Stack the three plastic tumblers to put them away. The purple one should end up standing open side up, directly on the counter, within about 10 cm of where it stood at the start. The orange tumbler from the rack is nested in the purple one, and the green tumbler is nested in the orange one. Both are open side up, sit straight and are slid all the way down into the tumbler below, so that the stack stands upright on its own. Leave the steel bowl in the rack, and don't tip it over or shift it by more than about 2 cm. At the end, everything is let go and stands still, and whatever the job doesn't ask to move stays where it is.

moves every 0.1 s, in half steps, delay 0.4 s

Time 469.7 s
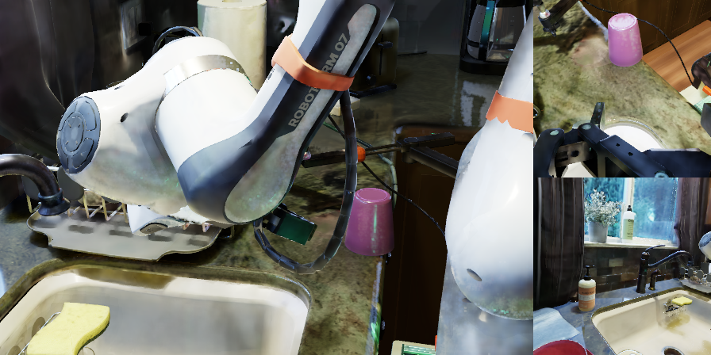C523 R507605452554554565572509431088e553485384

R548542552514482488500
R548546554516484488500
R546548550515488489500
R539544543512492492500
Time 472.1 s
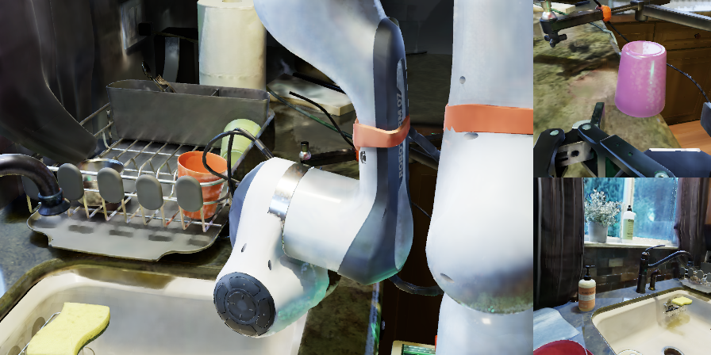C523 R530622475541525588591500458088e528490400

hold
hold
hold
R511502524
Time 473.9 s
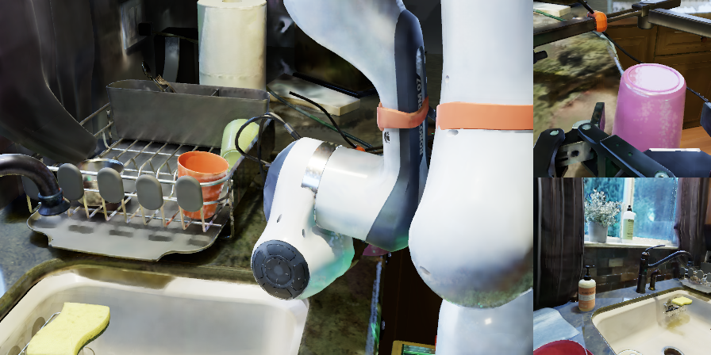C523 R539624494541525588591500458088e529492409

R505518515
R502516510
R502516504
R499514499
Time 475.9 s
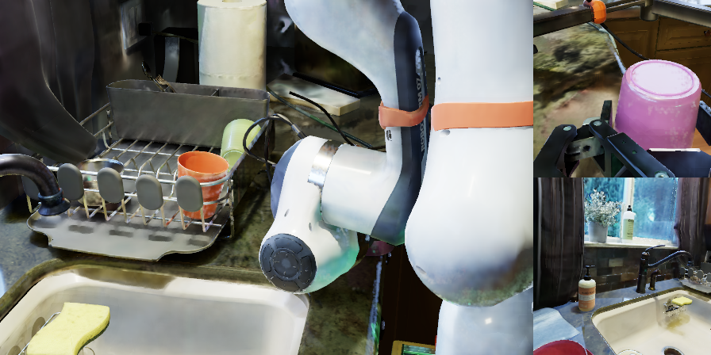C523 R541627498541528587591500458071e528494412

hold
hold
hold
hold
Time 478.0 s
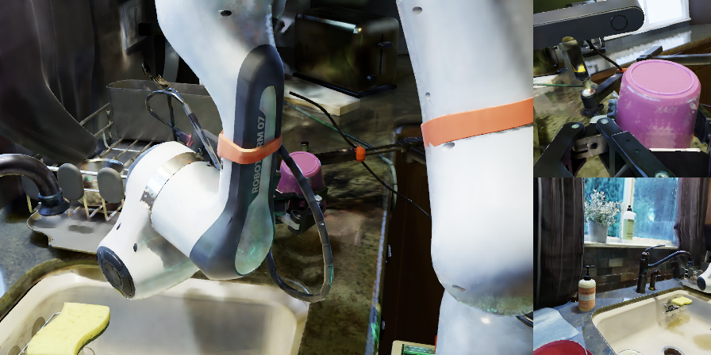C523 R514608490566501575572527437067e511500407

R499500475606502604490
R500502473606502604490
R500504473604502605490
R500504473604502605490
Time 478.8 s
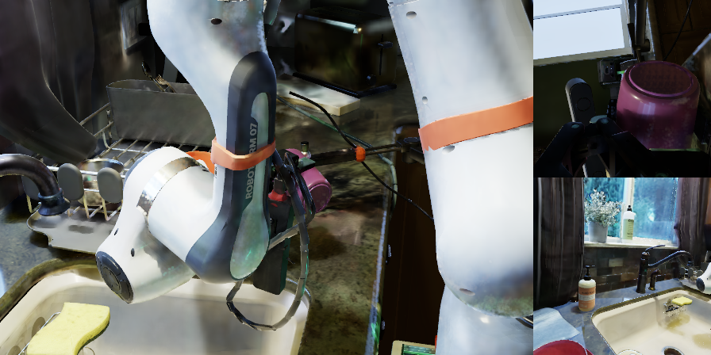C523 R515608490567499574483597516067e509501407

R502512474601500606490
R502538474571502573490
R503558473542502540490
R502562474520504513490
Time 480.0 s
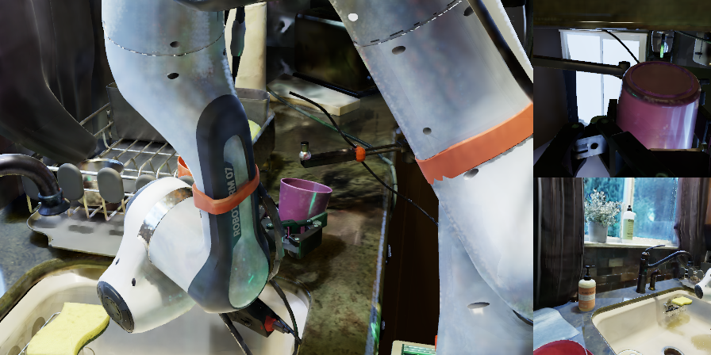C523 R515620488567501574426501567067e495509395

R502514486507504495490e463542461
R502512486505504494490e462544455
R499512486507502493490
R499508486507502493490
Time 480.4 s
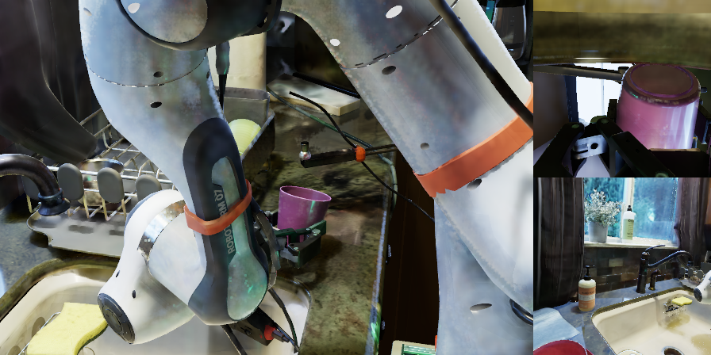C523 R515623489567500574426500567067e490514392

R499504486507502493490
R501502487505504494490
R502502486504504496490
R502502486504504496490
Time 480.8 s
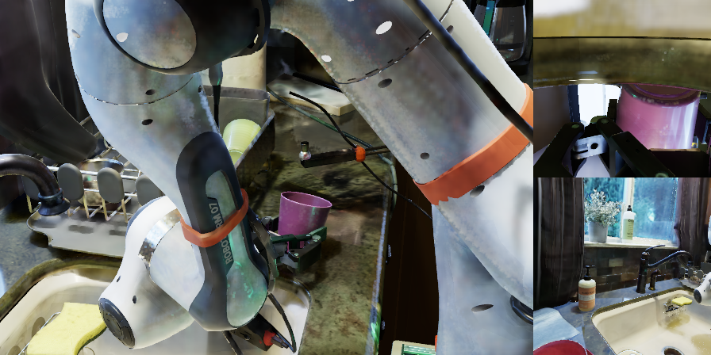C523 R515625489568500574426500568067e487517389

R502502486504504496490
R501502487503502494490
R499502489503502494490
R500502492
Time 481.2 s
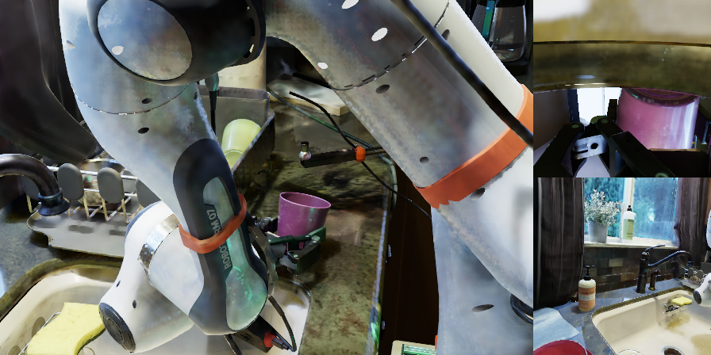C523 R515625489568499574426499567067e486518388

R501502493
R503502494499500499522
R503502494499500499522
R501502496499500499522
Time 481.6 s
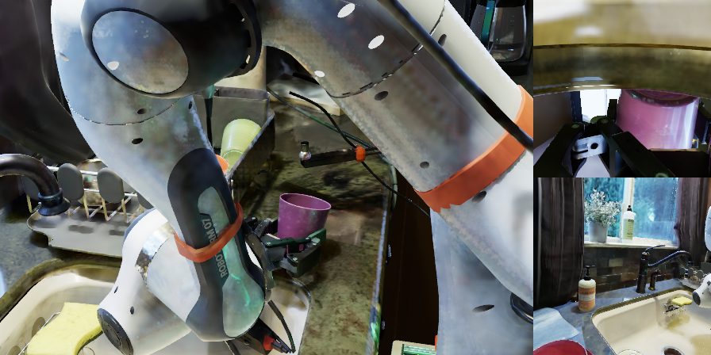C523 R515625488568497573427499568067e485520386

R501502496499500499515
R500500497499500499506
hold
hold
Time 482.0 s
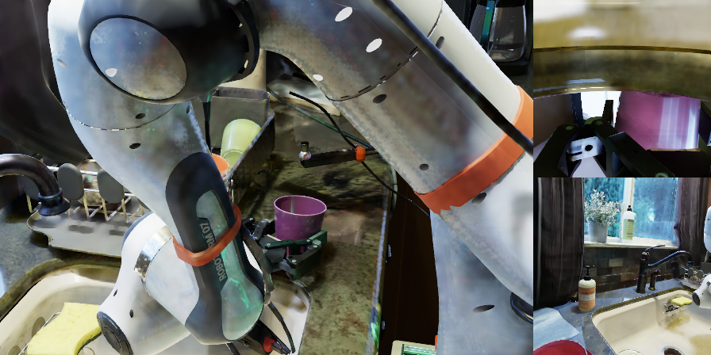C523 R515625487568496573427499568078e484520386

hold
hold
hold
hold
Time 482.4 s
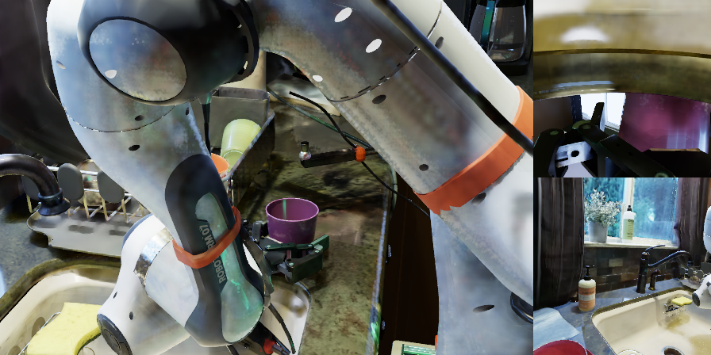C523 R515626487568497573427500568088e484521385

hold
R486498482
R471500463
R461496448
R452490440499500501500e509492443
R461464451491498510500e544446451
R471438466482496516500
R492414482470496527500
R512402490459498536500
R518400495452496541500
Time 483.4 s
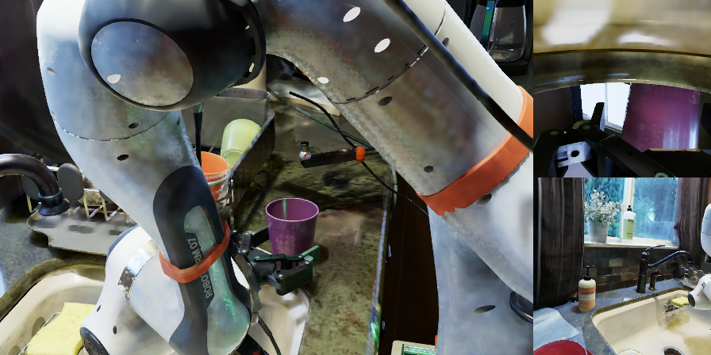C523 R510627480568498573427501568088e486519382

R517404491447494546500
R495416487446492551500
R467428486443490559500
R443434489441488565500
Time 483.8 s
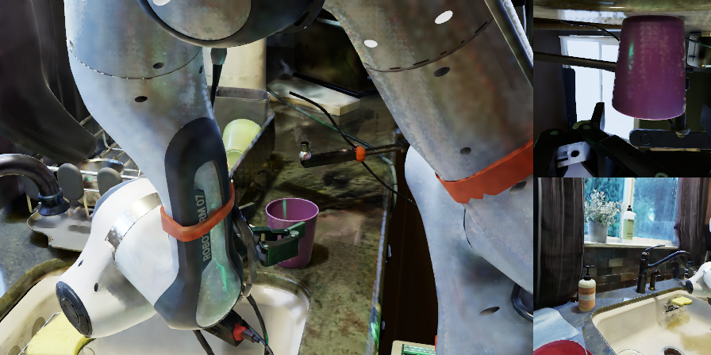C523 R506614479566507574425501567088e498507380

R433432496441490568500
R432428506442490566500
R434424516446490562500
R434432522453492552500
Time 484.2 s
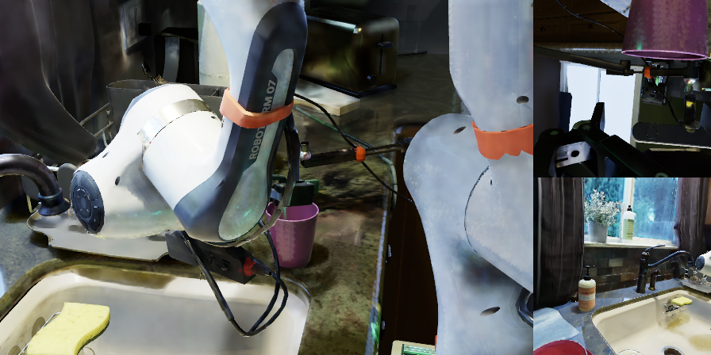C523 R508602480564528571424507565088e528490393

R430446520457494542500
R441468514469496528500
R429474516471496523500
R423480516475496518500
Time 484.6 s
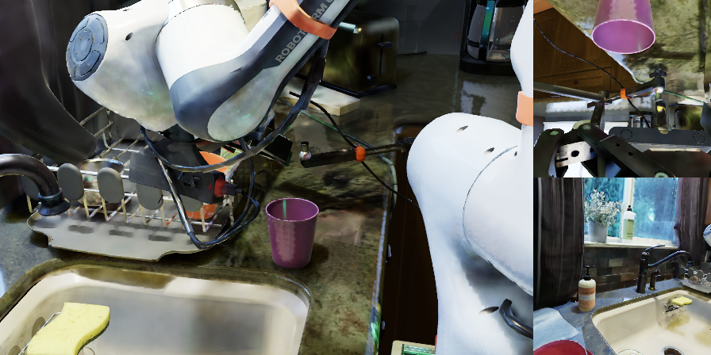C523 R498593481549561562420503560088e560488405

R417478520477496517500
R437482521485498511500
R446482524489500509500
R451486521490500508500
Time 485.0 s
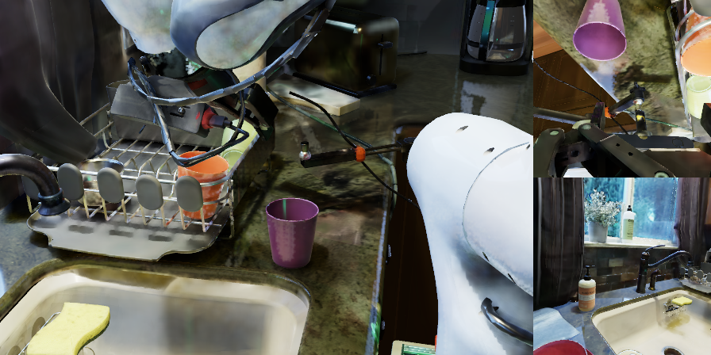C523 R490587483536579550418501558088e571492410

R454486521490500508500
R457486520492500509500
R461488522493500507500
R466488520495502506500
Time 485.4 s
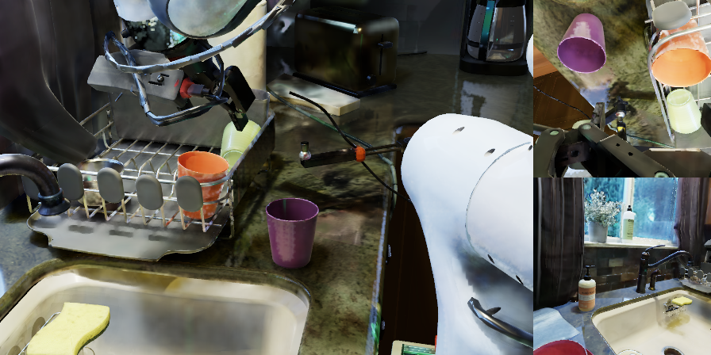C523 R482585484529586543417501556088e569492412

R467490519496502504500
R467488519496502504500
R467488519496502504500
R473490518
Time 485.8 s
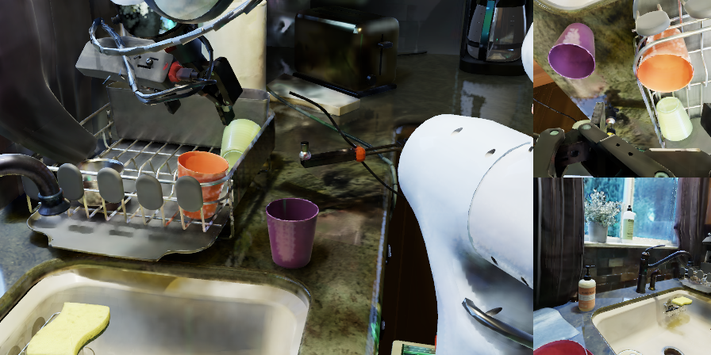C523 R477583485526589538416501555088e566492413

R480492517
R484492515
R487494515
R487494515
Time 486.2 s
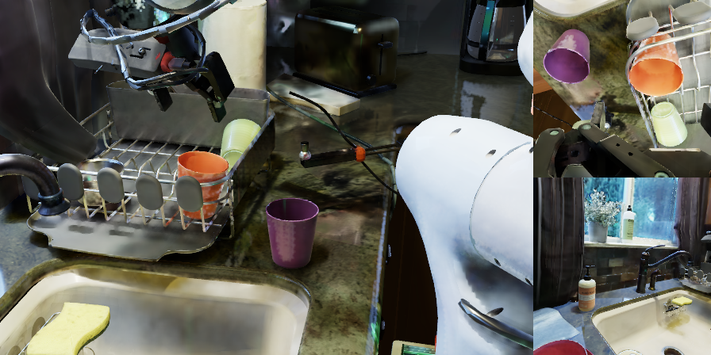C523 R474583485524591535416501554088e565491413

R488494513
R489494512
R493496507
R496498504
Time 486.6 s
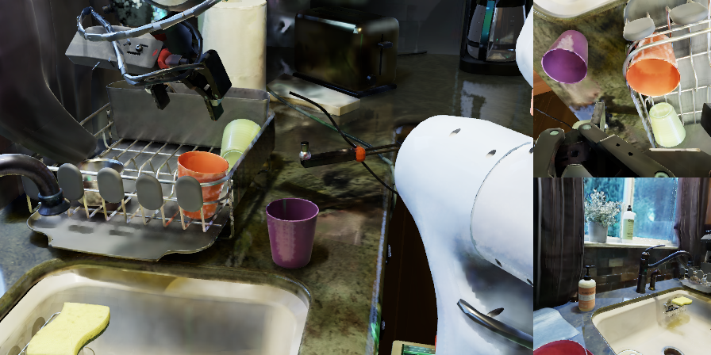C523 R474582486524591535416501554088e563491413

hold
hold
hold
hold
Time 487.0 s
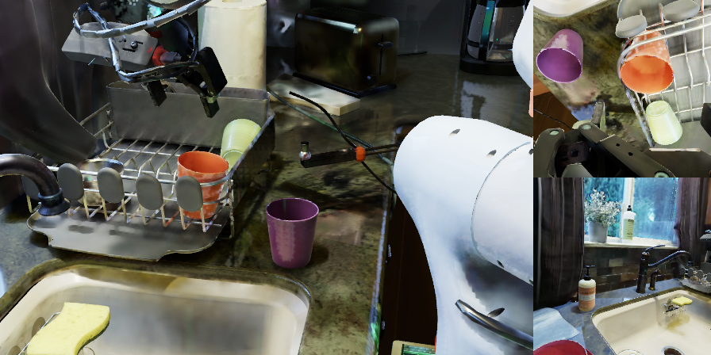C523 R472582487523591535417500555088e562491413

hold
R495516514488498510486
R492530530476498521486
R491542546466498529474
R490544553462500530484
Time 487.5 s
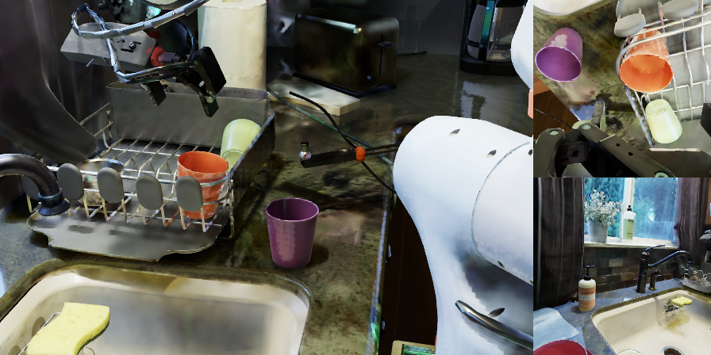C523 R472581488524590535417500555088e561491413

R485546549460498532472
R478546542460498532481
R476550529464498527484
R474554520470498524493
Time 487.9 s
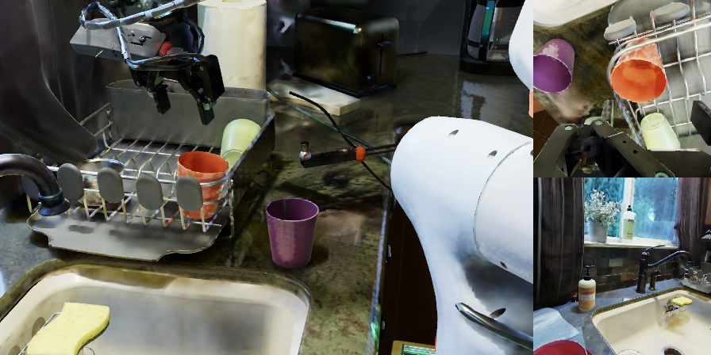C523 R471586493515596525417499555070e561492416

R475554507480498517494
R477550498486498512500
R480542495492498506500
R484526497e499514518
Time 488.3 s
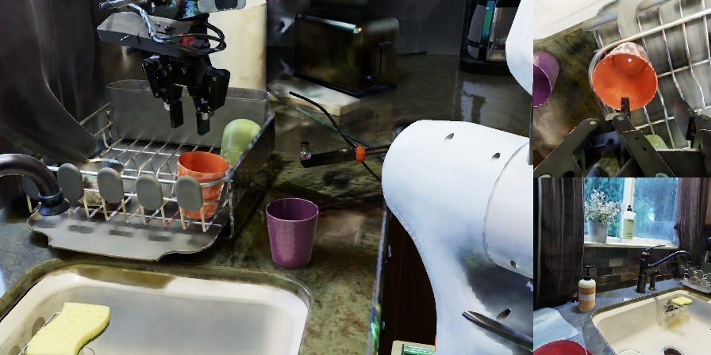C523 R471593501502600508417497556043e563497426

R489520501
R492516503
R494518503
R494520503
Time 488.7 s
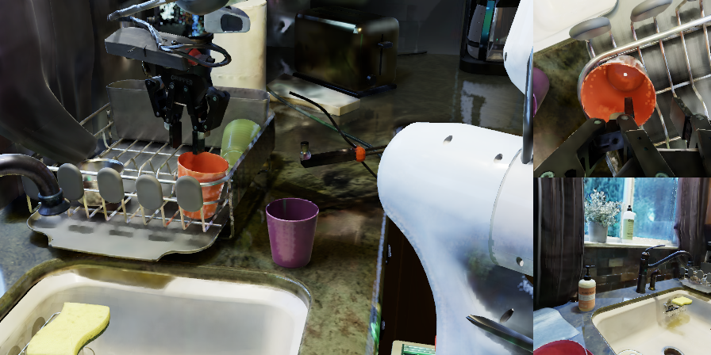C523 R469601501497600500417497555040e565502432

R496522502
R496524502
R497520500
R497516500
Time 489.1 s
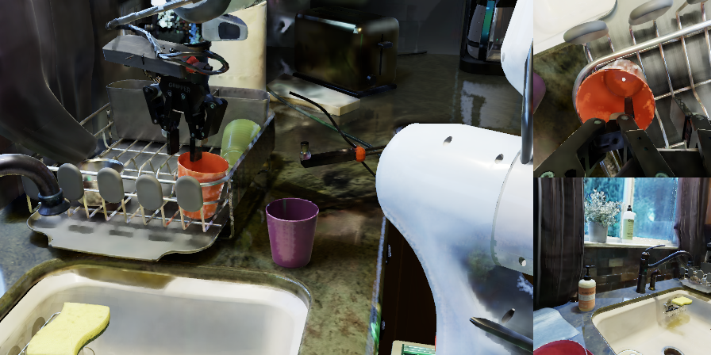C523 R468603501497600500417497555040e564503434

R497512500
R497508500
R497508500
R497508500
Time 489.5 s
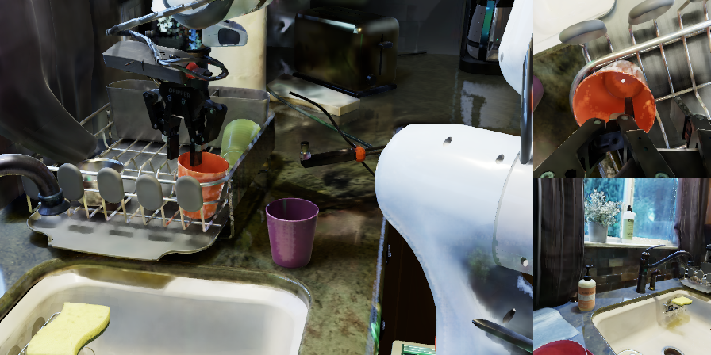C523 R468605501497600499417498555040e563503434

R497508500
R497506500
R497502497
hold
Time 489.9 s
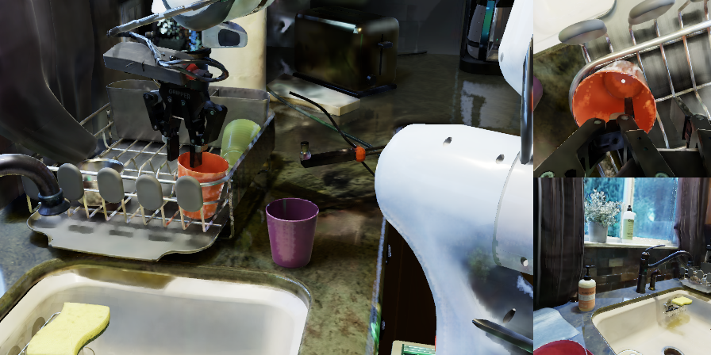C523 R468606501497600500417498555040e564503435

hold
R499496499
hold
hold
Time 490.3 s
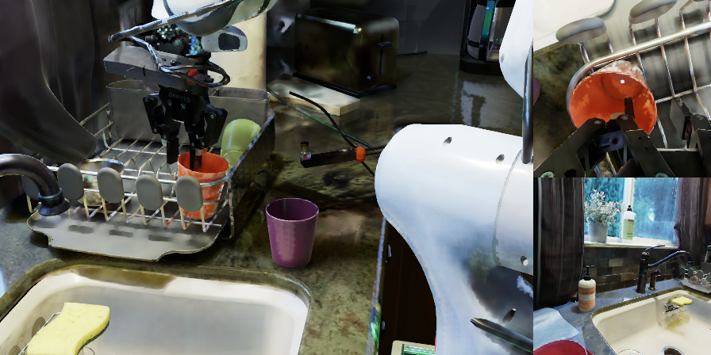C523 R468607501497600500416497554040e564504435

hold
R504498501
R504498501
R504498501
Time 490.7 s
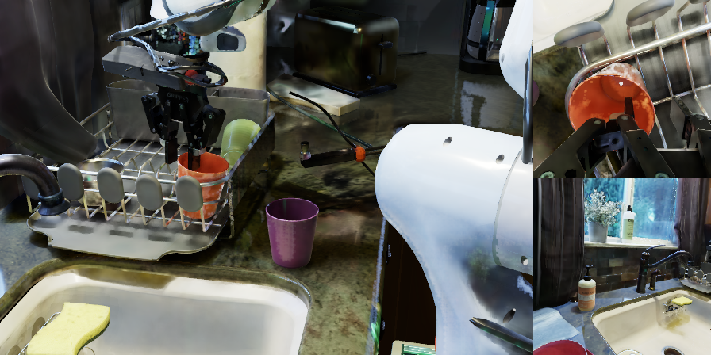C523 R467607501496600500417497555040e564504436

R504498501
R504498501
R504498501
R504498501
R504498501
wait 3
R501500499500500500460
R501500499500500500460
R501500499500500500463
R501502499500500500473
R501502499500500500483
R501502499500500500492
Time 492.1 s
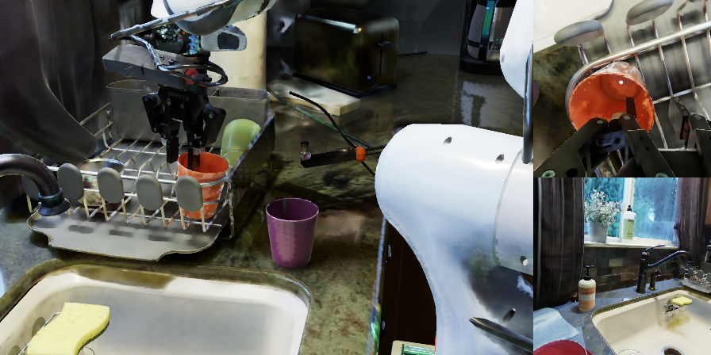C523 R468607501496600501417496555032e565504436

hold
R500504497
R500504497
R500504497
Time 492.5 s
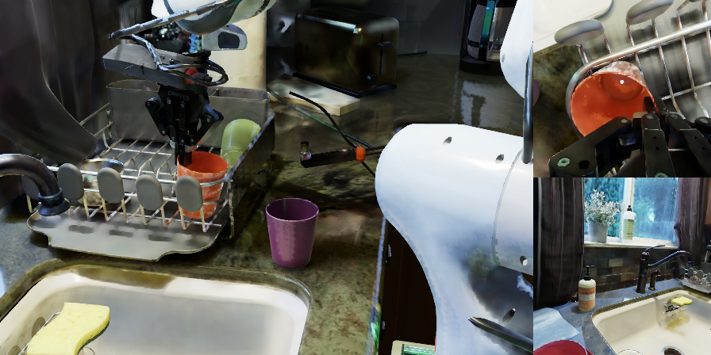C523 R468606501496600501417496555004e565504435

R500504497
R500504497
R500504497
R494482503
R489460506
R485426508
R485396511
R495370509
R504356504497500497496
R533380490494498495496
R558408477492498490496
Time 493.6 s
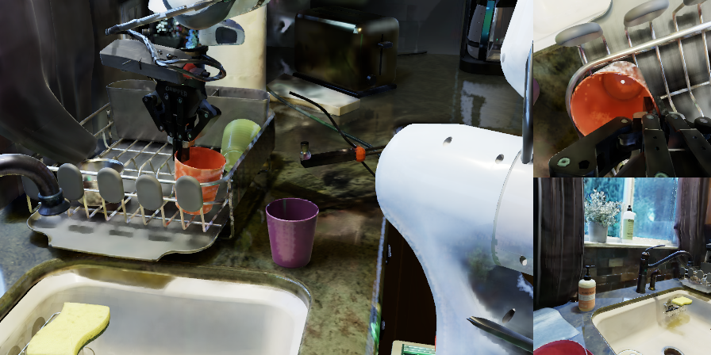C523 R467603501496600501416496555004e565503434

R557440476491498492496
R565468470490498491496
R570488461490498491496
R578498452488498489496
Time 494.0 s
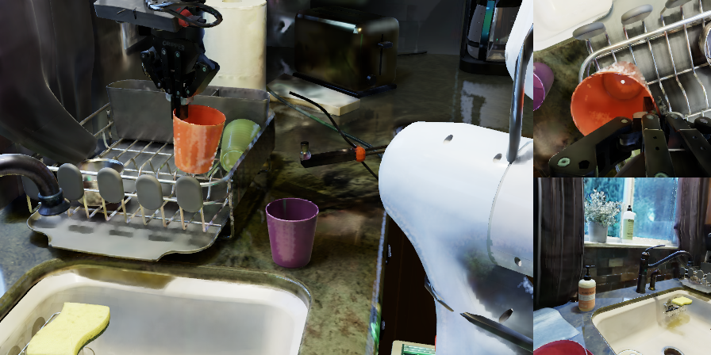C523 R468586501498600501417498556004e565500430

R560498460490498493496
R561506463490498493496
R562516462491498495496e531494469
R565520462491498495496e535496470
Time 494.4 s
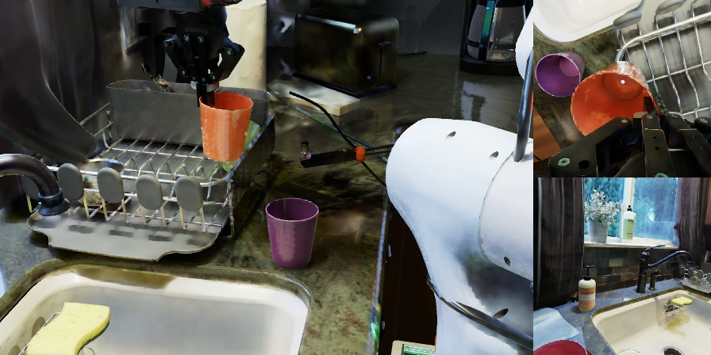C523 R479582497505600498417505556004e569498424

R548514471491496498496
R537516477494496500496
R526518483
R521518486
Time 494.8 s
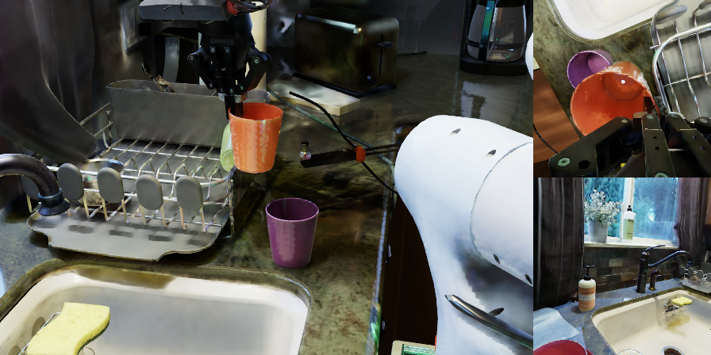C523 R489586492510599495418511556004e573497420

R515516492
R511512497500496506496
R506508500500496506496
R503504500500496506496
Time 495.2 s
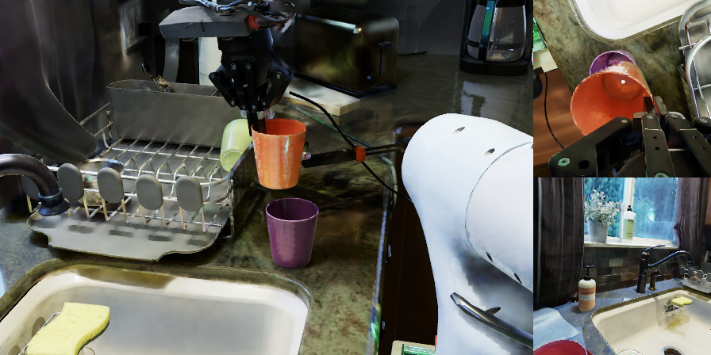C523 R497590488514599492418516556004e576496417

R501502501502496507496
R503504503502498507496
R503504503500498508496
R500498506500498508496
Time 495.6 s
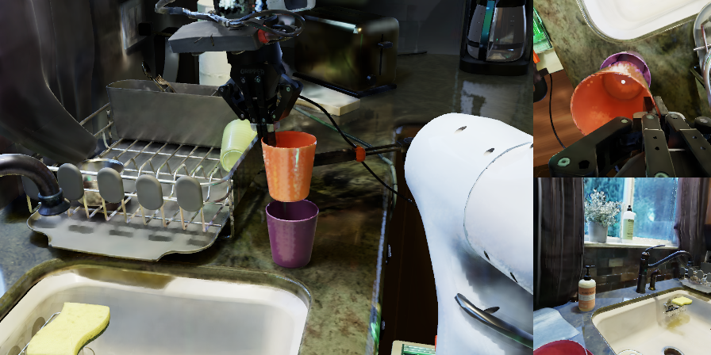C523 R500594486515598491419517555004e578496416

R496494507500498508496
R493490507502498507496
R492490509502496507496
R492490509502496507496
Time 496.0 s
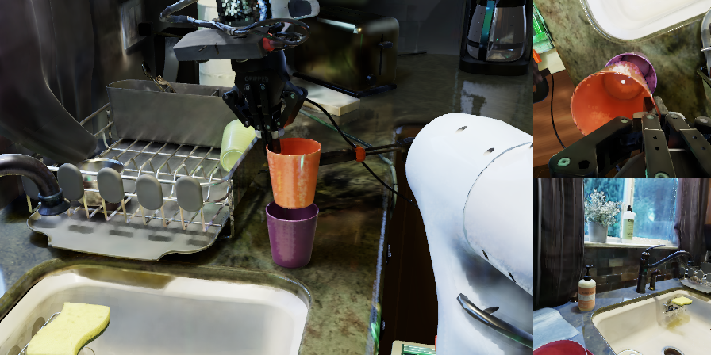C523 R502596485516598491419518555004e579496416

R490488508502498507496
R492490506502498507496
R495490506
R497494503
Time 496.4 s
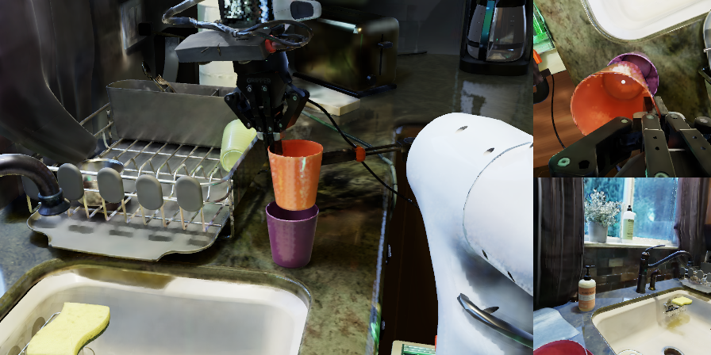C523 R502596485515598491418518555004e579497416

R499496501
hold
hold
hold
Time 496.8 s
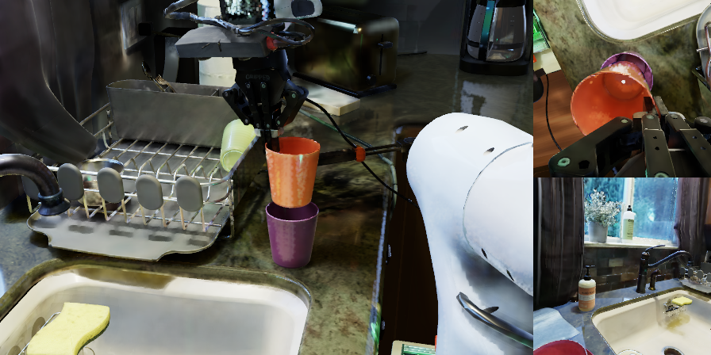C523 R501595486513599492418515555004e581498416

hold
R504516501504500496496
R506530503508500491496
R504550501508500491496
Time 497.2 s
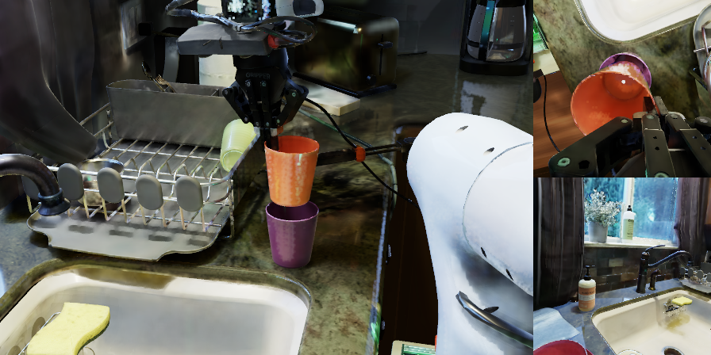C523 R501595486511599492417514554004e582498416

R503566500507502493496
R503572500505504494496
R500568500503504494496
R497554500501504496496
R496546502501506496496
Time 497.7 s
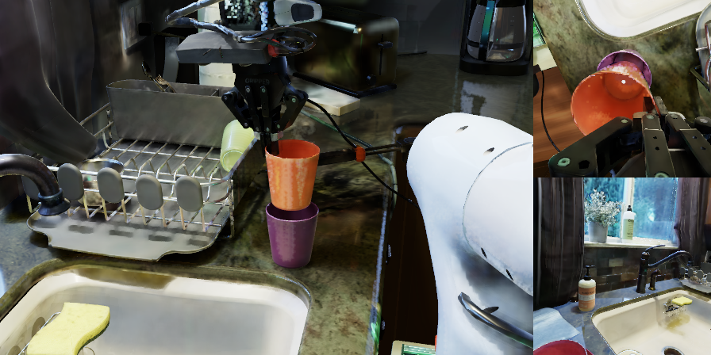C523 R501598486513599495416514553004e581498416

R497538503503506497496
R497534503503506497496
R499530501
R499530501
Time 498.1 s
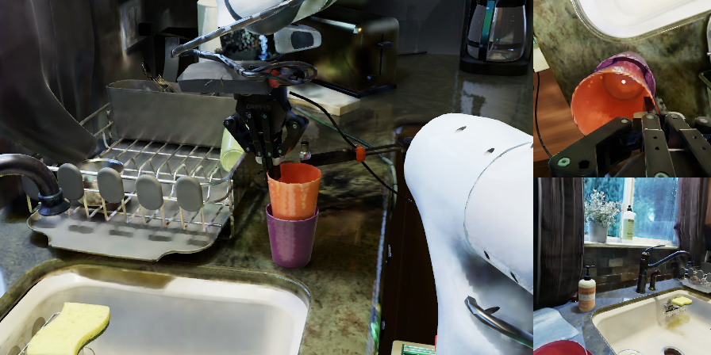C523 R501606486514599496416514553004e579497417

R497530503
R497530503e473494506
R497524503e475494504
R500516503
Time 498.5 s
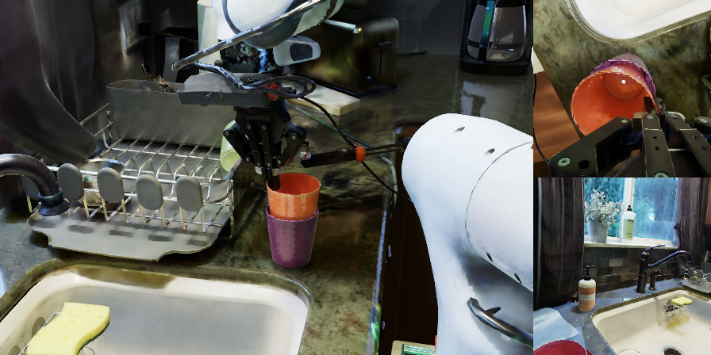C523 R501610486514599496417514553004e577497418

R500512503
R500510503
R499510501
R499510501
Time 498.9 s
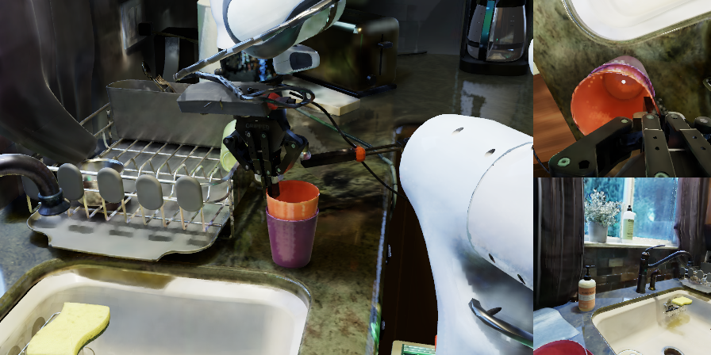C523 R501613486514599496417514553004e576497419

R499508501
R499504501
hold
hold
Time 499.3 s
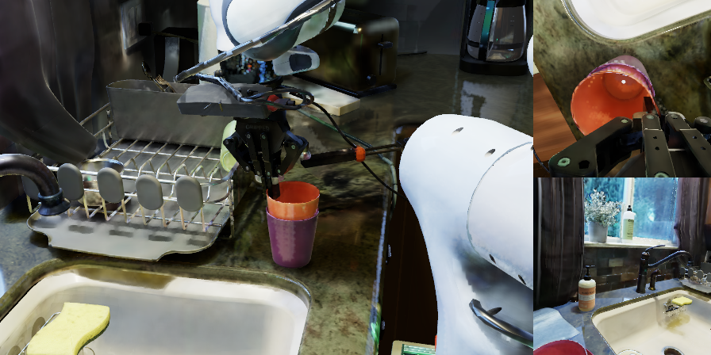C523 R501613486515599496417514554004e575497419

hold
R499498499499500501521
R499498499499500501521
R499498499499500501519
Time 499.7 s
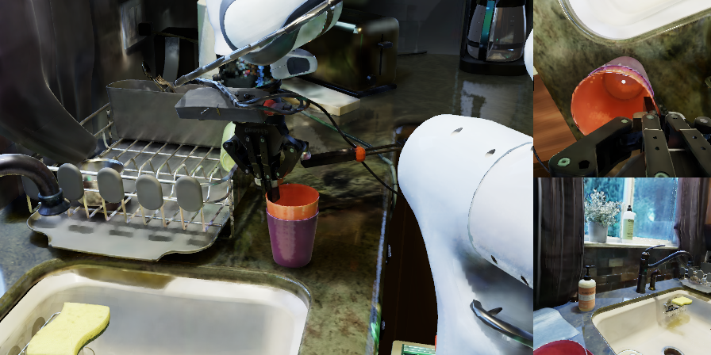C523 R501614486516599497418515555004e574496419

R499498499499500501510
hold
hold
hold
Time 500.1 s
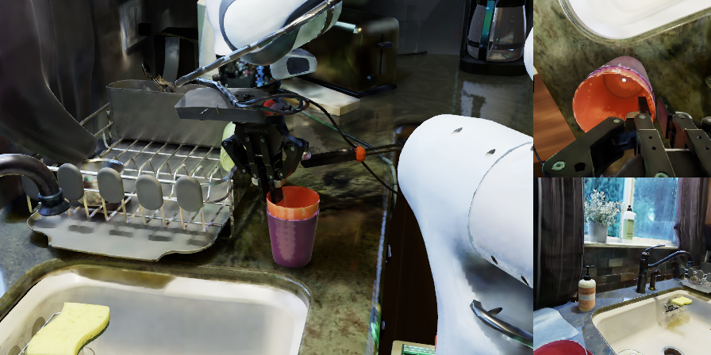C523 R501614486516599497418515555019e574496419

hold
hold
hold
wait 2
R496476502
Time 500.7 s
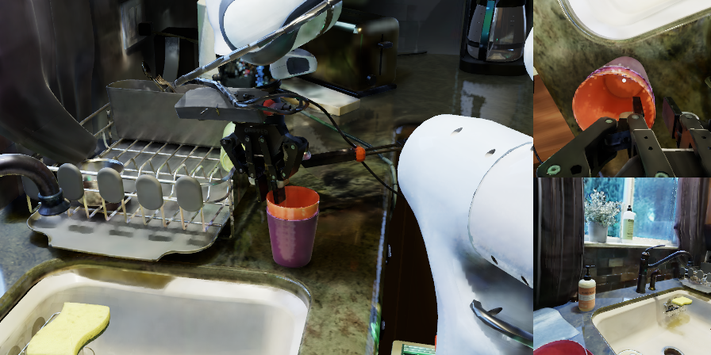C523 R501614486516599497418515555025e574496419

R490454505
R481432518
R474418528
R463412547
R452412562
R450428573498494493540
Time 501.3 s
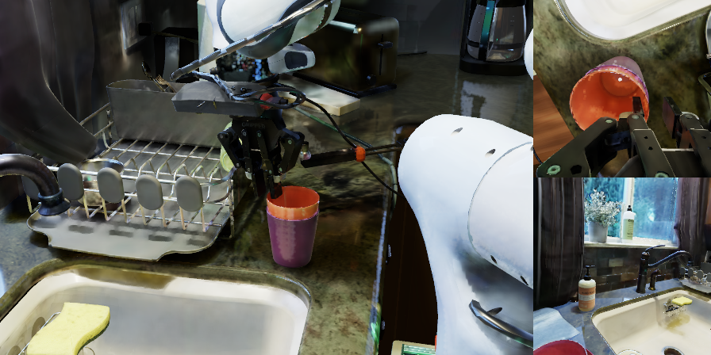C523 R499611487515599497418514556025e573496419

R453442579499490489540
R465458571499490486540
R471472576501486484540
R477482585501482482540
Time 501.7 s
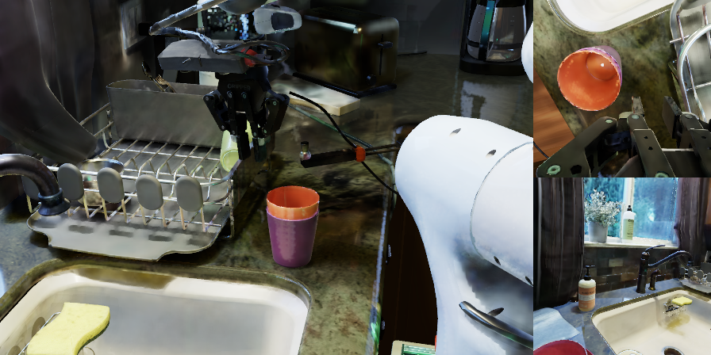C523 R493599495512599497418512556026e571496421

R480490587502480483533
R480504593501478482524
R481514599501476482515
R481520604502474480506
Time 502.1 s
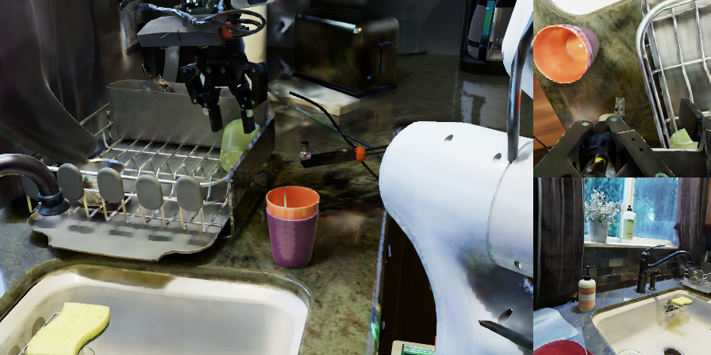C523 R487594505516599497416515551059e562499428

R480526606501476482500
R480528606501478482500
R482524600501480484500
R485514579501486487500
